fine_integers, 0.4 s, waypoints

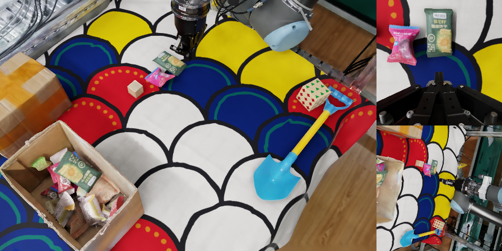R 299 -19 80, 0 0 -100, -100 -2 0, 0. Camera 784 327 744, -41 -28 -87, -62 79 4
29942,-1889,8041,22378,-21992,-41,0

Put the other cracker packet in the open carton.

29920,-2250,1740,22410,-21979,-32,12
